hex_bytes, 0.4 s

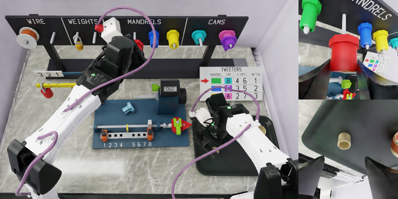R 283 875 255, 0 100 0, 70 0 71, 85. L -34 642 501, 16 43 89, 86 -50 9, 50. Camera 951, 2 89 46, 100 -3 0

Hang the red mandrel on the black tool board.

80080080080080080000C8267FE878800800800E7A
